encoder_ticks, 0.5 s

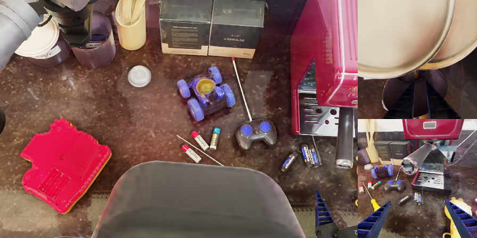R joints 66 -45 -12 -137 6 -17 -46, 238 -314 124, 92 27 -28, 28 -96 -1, 103. L joints -82 45 -62 -52 75 77 -30, 567 229 86, 23 7 -97, 97 4 23, 22. Camera 61 -13 931, 34 2 -94, 7 -100 0
2794,1532,1907,488,2113,1859,1528,103,1111,2555,1348,1459,2902,2925,1705,22

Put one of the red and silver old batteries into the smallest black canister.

2794,1532,1907,488,2113,1859,1528,103,1080,2650,1374,1224,2941,3024,1617,32
